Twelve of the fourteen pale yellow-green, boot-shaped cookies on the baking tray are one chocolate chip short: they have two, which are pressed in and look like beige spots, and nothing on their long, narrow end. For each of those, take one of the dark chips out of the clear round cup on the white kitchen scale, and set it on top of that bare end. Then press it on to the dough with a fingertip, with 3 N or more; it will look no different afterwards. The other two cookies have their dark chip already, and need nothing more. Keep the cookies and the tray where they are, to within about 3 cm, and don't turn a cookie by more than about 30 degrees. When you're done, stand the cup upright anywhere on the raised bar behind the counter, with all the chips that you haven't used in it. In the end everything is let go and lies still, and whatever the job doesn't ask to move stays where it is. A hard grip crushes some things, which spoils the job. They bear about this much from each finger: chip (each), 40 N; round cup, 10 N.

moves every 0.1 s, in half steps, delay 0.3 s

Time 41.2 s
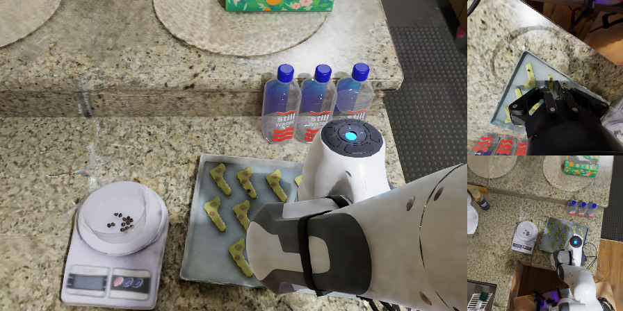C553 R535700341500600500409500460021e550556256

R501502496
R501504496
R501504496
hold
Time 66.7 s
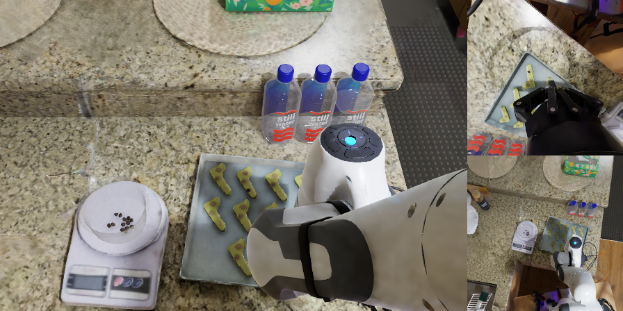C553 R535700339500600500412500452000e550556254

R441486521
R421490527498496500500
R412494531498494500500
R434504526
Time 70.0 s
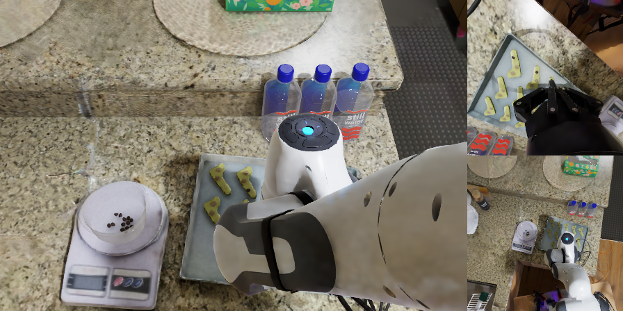C553 R523700342501600499414500449000e547556259

R506494489
R505496493
R505496497
R504500499
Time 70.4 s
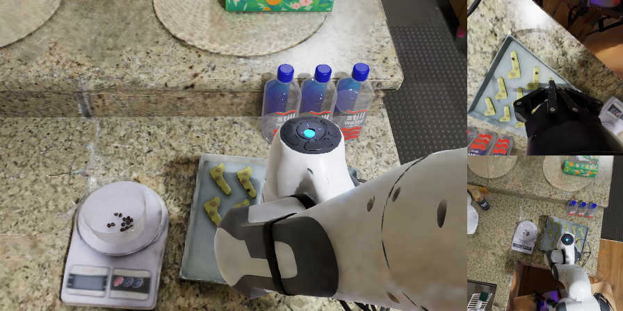C553 R524700341500600499414500449000e548556257

R504500501
R504502503
R504502503
R504502503
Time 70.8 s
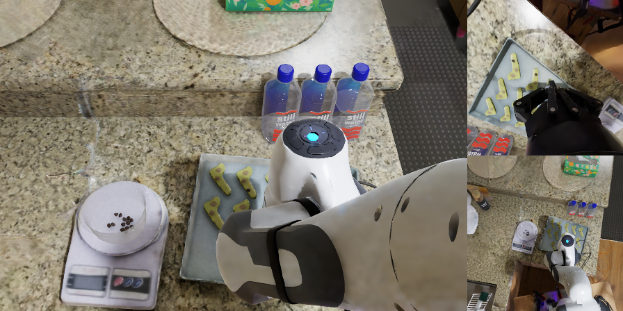C553 R524699340500600500414500449000e548556256

hold
hold
hold
hold
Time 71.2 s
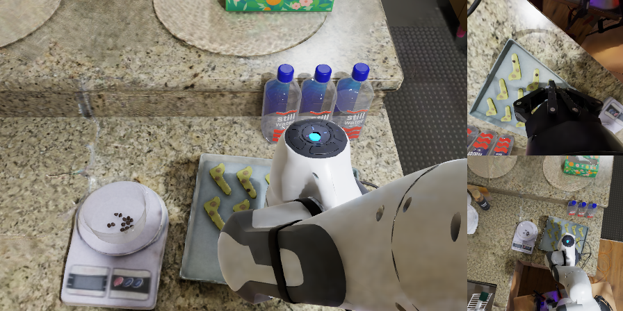C553 R524699340500600500414500449000e549556256

hold
R497502504
R497504504
R497508505
R497510505
R498512508
R498514508
R499516506
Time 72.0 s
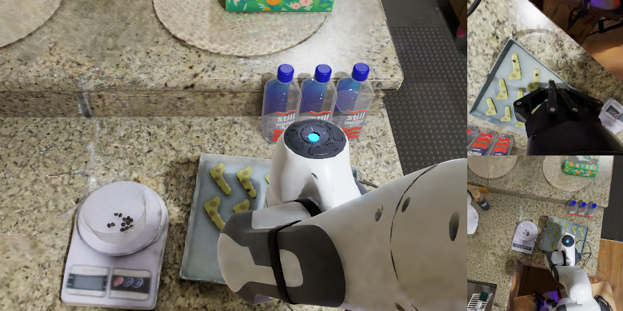C553 R524700340500600500414500449000e548556256

R499516504
R500522502
R500526498
R500526498
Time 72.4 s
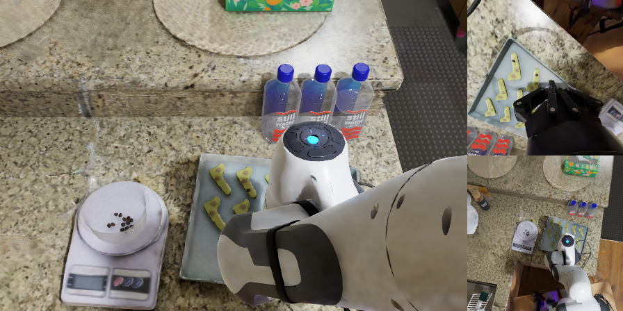C553 R524700340500600500414501449000e548556257

R501526496
R501526496
R501526496
R501526496
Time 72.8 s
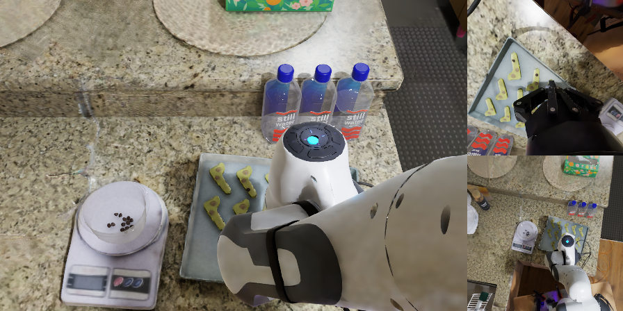C553 R524701341500600501414501449000e548556257

R501526494
R501526494
R501526494
R501526494
R501526494
R501526494
R501526494
R501526494
R501508494
R501490494
R501452494
R501416494
R488384500498500502500
R477364504500496502500
R438384512504486503500
R404412520504478503500
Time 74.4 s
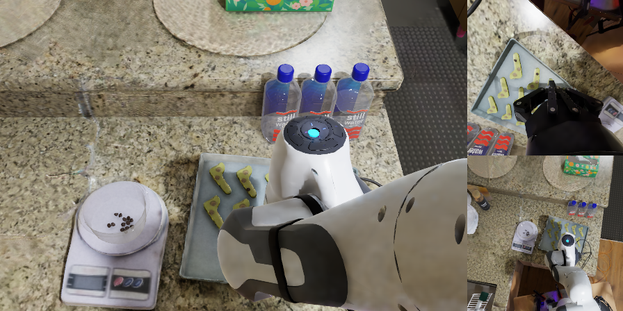C553 R524692341500600500415500448000e550556251

R360450529503466505500
R327478539503460507500
R300496550500454510500
R284506563502450513500
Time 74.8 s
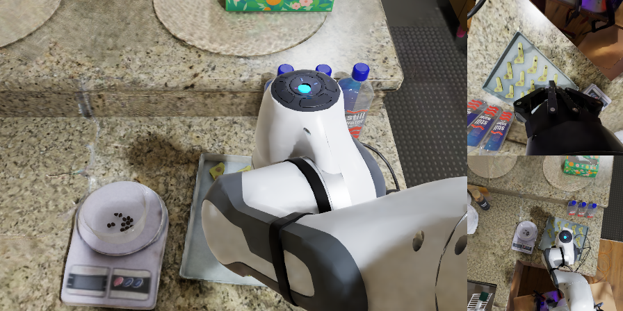C553 R511678345499600506421503438000e550555247

R280512570502450513500
R282514573500450512500
R301514568500454512500
R316512565498460512500
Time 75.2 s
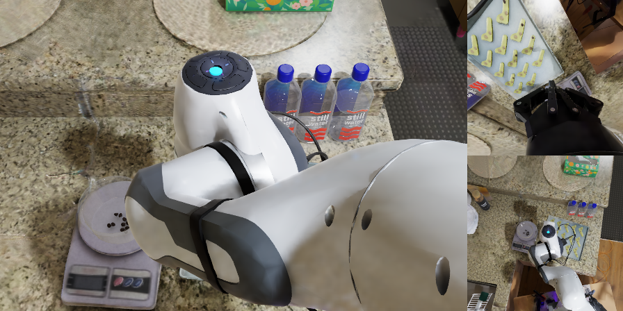C553 R486676351494599509437503422000e544556255

R355510553498470510500
R386506541496476507500
R426504524497486505500
R453500511495492505500
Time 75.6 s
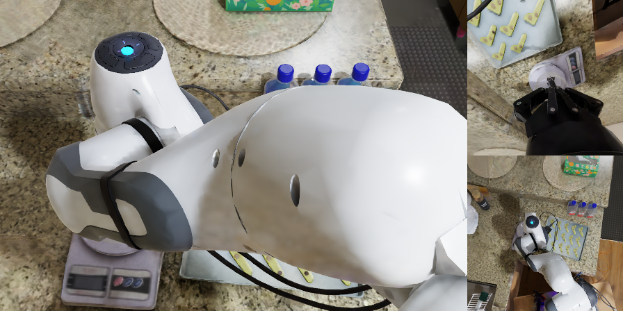C553 R460678360488599509456503410000e534560269

R471498500495496503500
R478496496493498503500
R481496494493498503500
R481496492493500503500
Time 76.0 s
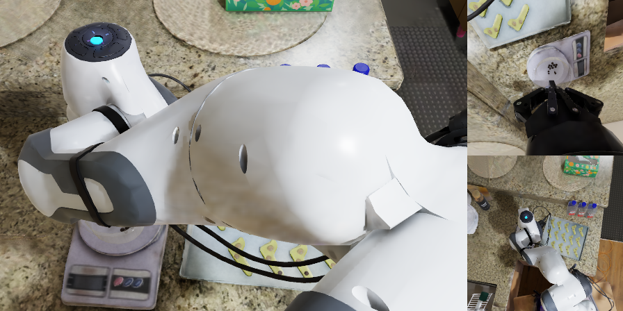C553 R453679363486599509461503408000e530563274

R485498493
R491500496
hold
hold
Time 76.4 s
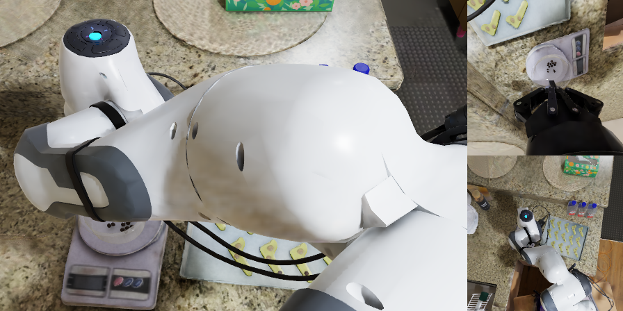C553 R452678363485599507461501408000e530563275

hold
hold
hold
hold
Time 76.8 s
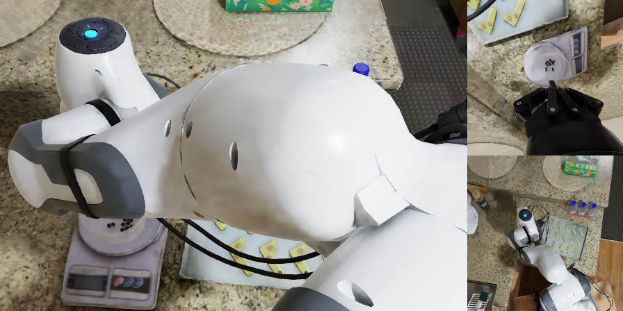C553 R451678363485599506461500408000e529563275

hold
R502508500500502500514
R504516503500506500512
R507536505500510502510
R508554510500514502500
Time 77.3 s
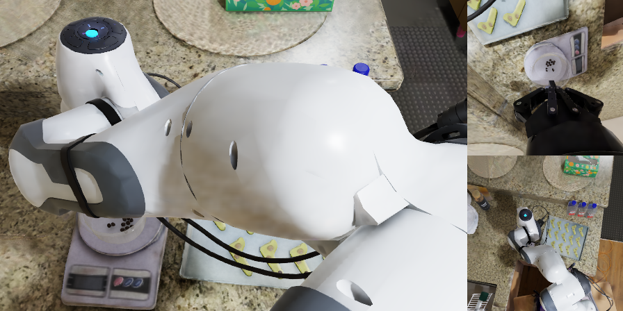C553 R451679363485599506461500408007e529564276

R506566511502516502500
R506574509502516502500
R504564503504512503500
R502550500504510503500
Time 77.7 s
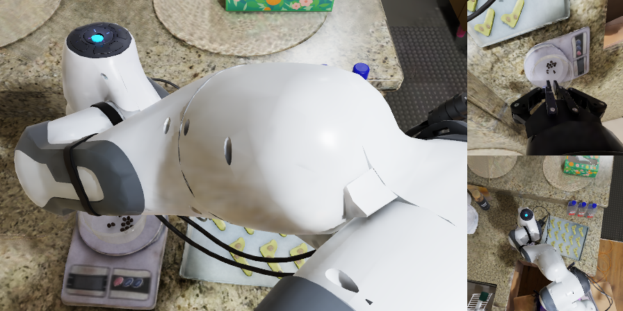C553 R452685364485599505458498409013e527565279

R500528498504508501500
R501512496504506501500
R500502498504506501500
R500500498504506501500
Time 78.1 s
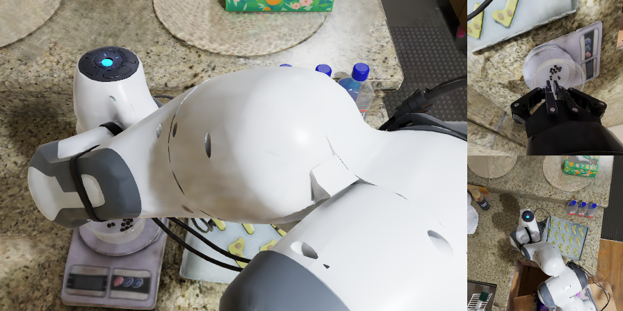C553 R452693365485599505456498410013e525567282

R502500498504506501500
R502504498504506501500
R505510495504506501500
R507510493
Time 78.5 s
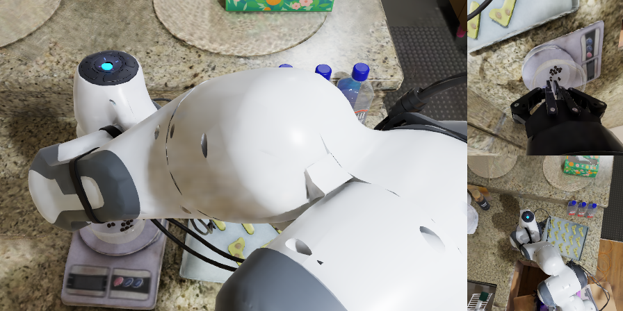C553 R452693365485599505456498410013e525568282

R507508495
R505504497
R505502497
R505502497
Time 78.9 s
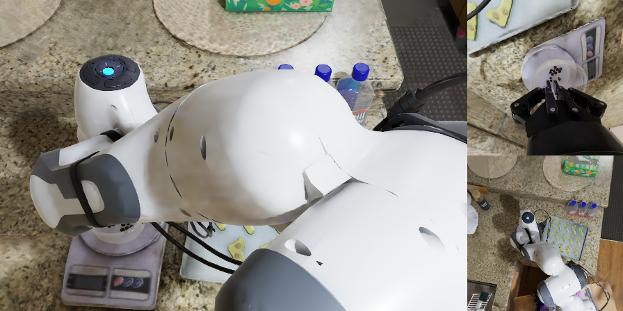C553 R452694364484599506454498411013e525568282

R505502497
R505502497
R505500497
R502498498
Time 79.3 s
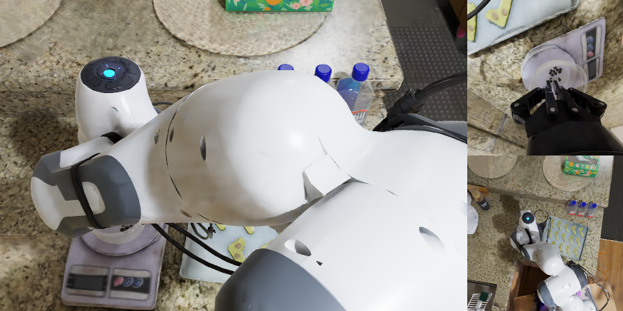C553 R452694364484599507453499412013e525568282

R502496498
R502496498
R500496498
R500496498
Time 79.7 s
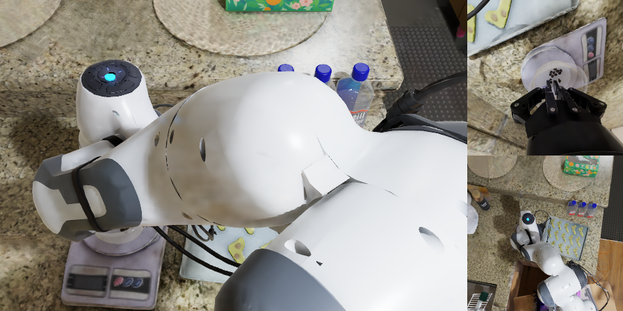C553 R453695364485599507453499412013e525568282

hold
hold
hold
R498504500
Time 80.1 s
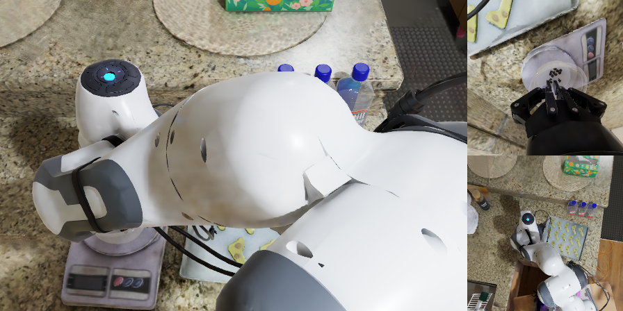C553 R453694364485599508453499412013e525568282

R496510501
R496508501
R495508503
R495508503
R495508503
R495508505
R495506505
R495506505
R497506505
R497506505
R497504505
R497502504
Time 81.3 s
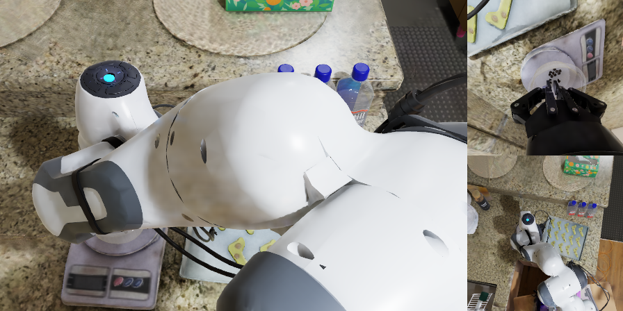C553 R453695364485599507453499412013e525568282

R497502504
R497502504
R497502504
R497502504
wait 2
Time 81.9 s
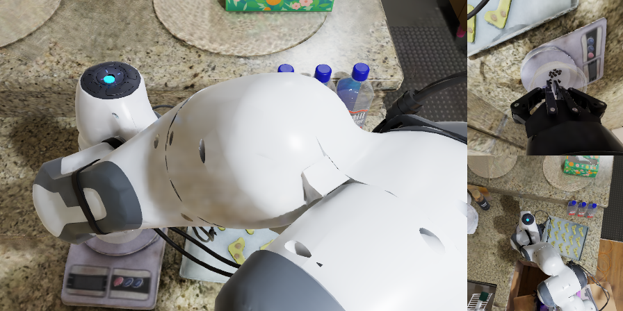C553 R453695364485599508453499412013e525568282

hold
hold
R502502498500500500488
R502502498500500500488
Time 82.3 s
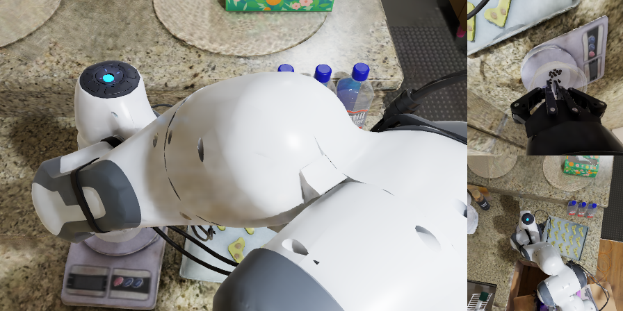C553 R452695364484598508453499412013e525568282

R502502498500500500490
R502502498500500500495
R502502498500500500495
R502502498500500500495
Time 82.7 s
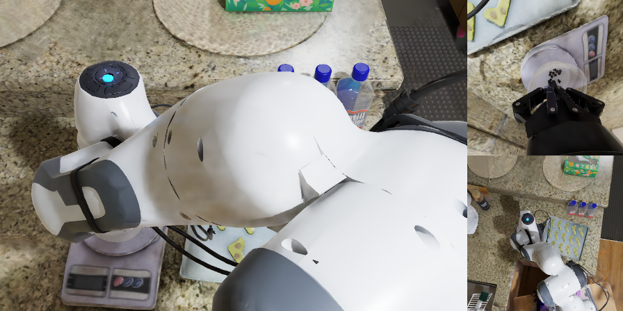C553 R452695364484598508453499412005e525568282

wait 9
R505484497
R505466495
R508432491
R511400488
R522382484498502500495
R531378480498504498495
R566404466497516495495
R599436454495526493495
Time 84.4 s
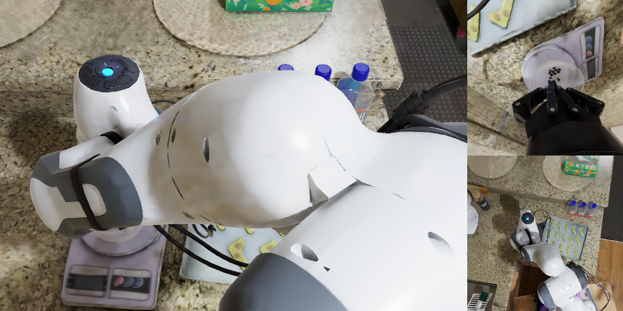C553 R453689364484598508453499412005e527566279

R645460439492536488495
R675472429491544486495
R693484420491550486495
R700492415490554488495
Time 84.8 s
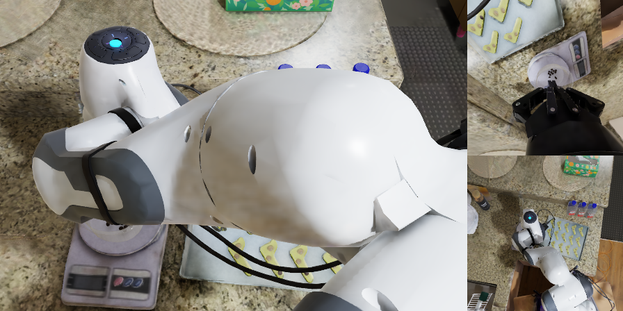C553 R463681361488599507444499417005e533561271

R686514417490552490495
R671532420491548492495
R625548437493536495495
R584558456498526498495
